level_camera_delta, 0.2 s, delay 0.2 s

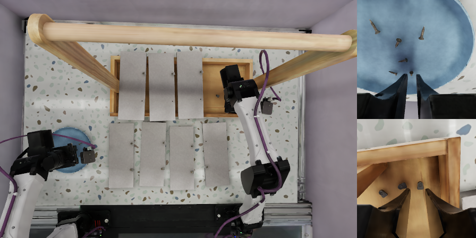R 266 868 63, 46 88 -8, -14 -2 -99, 22. L -400 874 -134, 0 100 -1, 16 -1 -99, 15. Camera 900, 5 100 1, 100 -5 0

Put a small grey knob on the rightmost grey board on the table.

R501501499500500500501 L503502501500503500499
